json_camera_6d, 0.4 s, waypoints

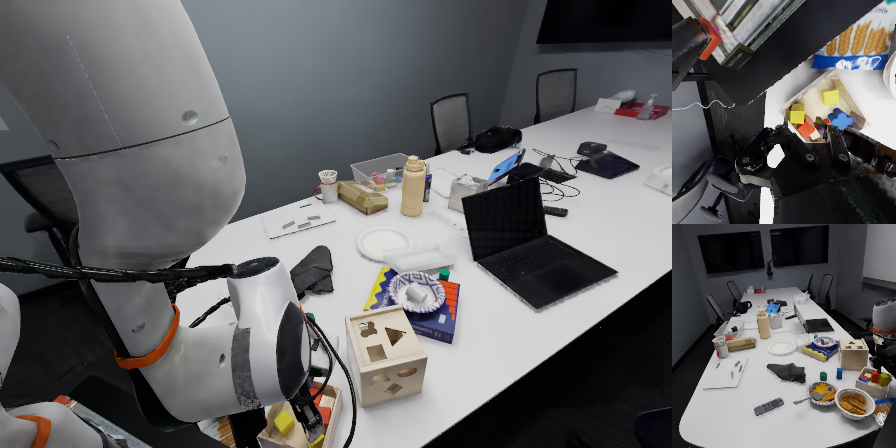R -53 363 520, 16 90 41, -52 -28 81, 52. Camera 683, -7 -83 -55
{"arm": {"position": [-0.053, 0.363, 0.520], "rotation": [-0.840, 0.342, -0.421, -0.518, -0.277, 0.809], "gripper": 0.052}}

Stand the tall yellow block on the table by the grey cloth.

{"arm": {"position": [-0.053, 0.385, 0.534], "rotation": [-0.841, 0.343, -0.419, -0.518, -0.283, 0.807], "gripper": 0.052}}
